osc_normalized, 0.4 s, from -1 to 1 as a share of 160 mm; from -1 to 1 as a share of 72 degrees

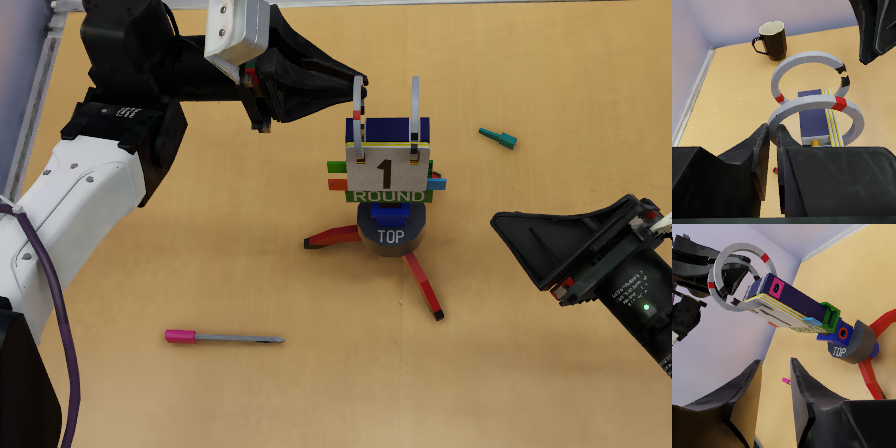R 295 -80 248, 79 61 1, 36 -45 -82, 25. L 411 64 289, 2 -100 -1, -99 -2 -16, 8. Camera 2 -2 854, 43 12 -90, 6 -99 -10

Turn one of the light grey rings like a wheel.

[0.000, 0.000, 0.000, 0.000, 0.000, 0.000, 0.41, 0.010, 0.003, -0.055, -0.008, 0.188, -0.002, 1.00]
